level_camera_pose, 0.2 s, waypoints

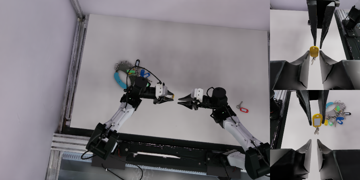R 227 1199 232, -96 21 18, 18 1 98, 9. L 174 1171 247, 99 12 -6, -6 -4 -100, 21. Camera 1369, 0 97 23, 100 0 0
R557800308404521518518501598009 L543793312599512494494496400021

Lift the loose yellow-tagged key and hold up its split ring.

R557800308404521518518501598008 L543794311599512493493497400007
